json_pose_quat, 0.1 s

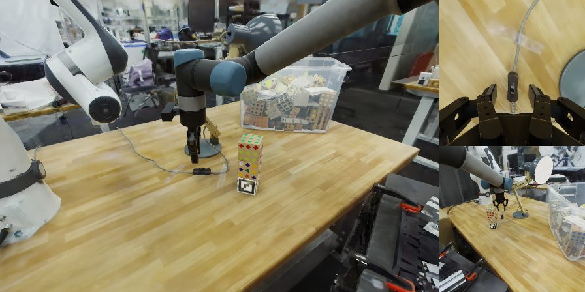R 764 61 79, 0 1 -100, 58 -82 0, 45. Camera 368 486 431, 51 -71 -49, -82 -57 -2
{"arm": {"position": [0.764, 0.061, 0.079], "rotation": [0.003, -0.953, -0.302, -0.001], "gripper": 0.045}}

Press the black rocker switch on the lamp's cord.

{"arm": {"position": [0.764, 0.061, 0.068], "gripper": 0.005}}
